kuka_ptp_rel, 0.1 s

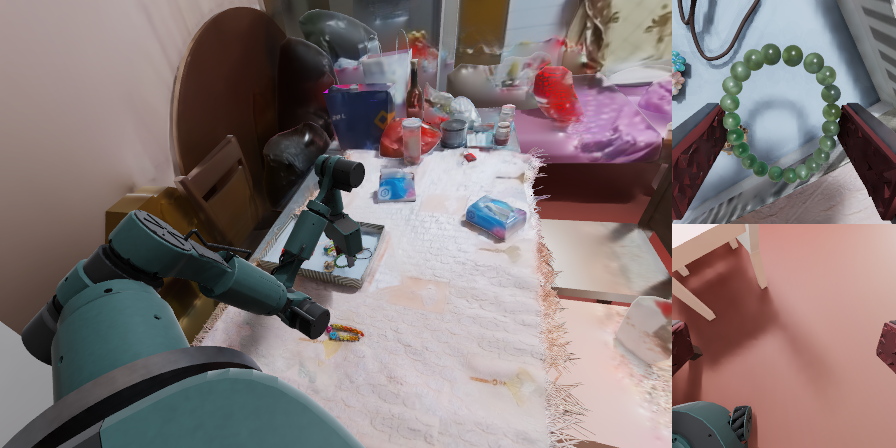R joints 68 -84 70 132 -19 -61 -157, 354 -412 39, 64 1 -77, -1 -100 -3, 86. L joints -126 -83 79 -98 -3 123 19, 524 570 60, 1 0 -100, -13 -99 0, 49. Base. Head 52 42. Camera 189 40 668, 42 67 -62, 76 -62 -16

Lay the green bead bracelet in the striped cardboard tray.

L: PTP_REL {A1 0.44, A2 -0.18, A3 0.00, A4 0.22, A5 0.00, A6 -0.62, A7 0.01}
L: GRIP(8.8)
